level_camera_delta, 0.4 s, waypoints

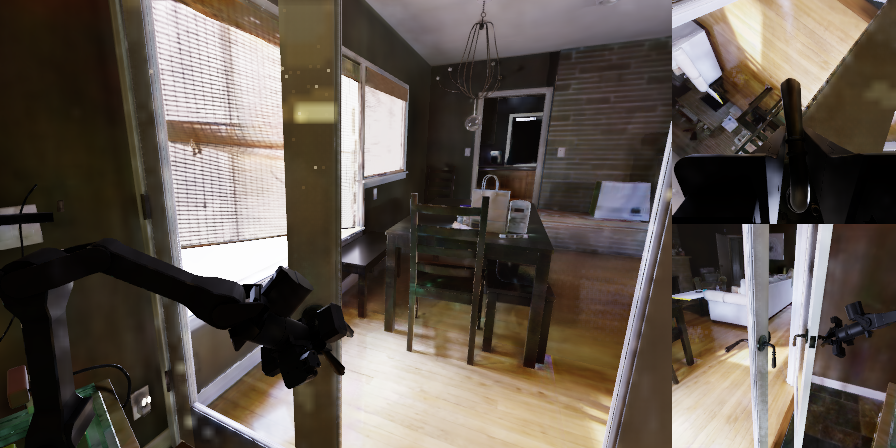R -24 387 585, 59 61 54, -78 60 17, 11. Camera 546, 0 22 98, 100 0 0

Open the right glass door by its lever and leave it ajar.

R539501648509519499489
